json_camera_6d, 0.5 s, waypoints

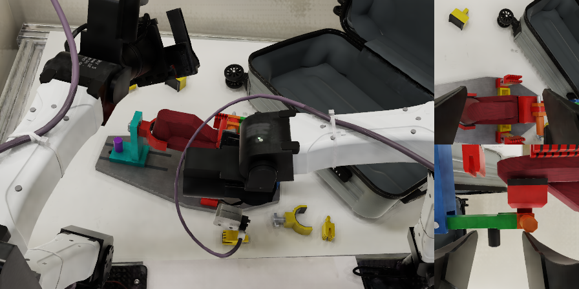R 58 -6 703, 0 -13 99, -98 -21 -3, 52. L -82 -140 677, 29 -39 87, 92 -13 -36, 86. Camera 710, 13 -64 -76
{"right": {"position": [0.058, -0.006, 0.703], "rotation": [-0.207, 0.970, 0.131, -0.978, -0.205, -0.029], "gripper": 0.052}, "left": {"position": [-0.082, -0.140, 0.677], "rotation": [-0.255, -0.911, -0.324, 0.923, -0.129, -0.364], "gripper": 0.086}}

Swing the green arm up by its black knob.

{"right": {"position": [0.066, -0.013, 0.698], "rotation": [-0.194, 0.968, 0.157, -0.981, -0.193, -0.022], "gripper": 0.052}, "left": {"position": [-0.082, -0.140, 0.677], "rotation": [-0.255, -0.911, -0.325, 0.923, -0.129, -0.364], "gripper": 0.086}}
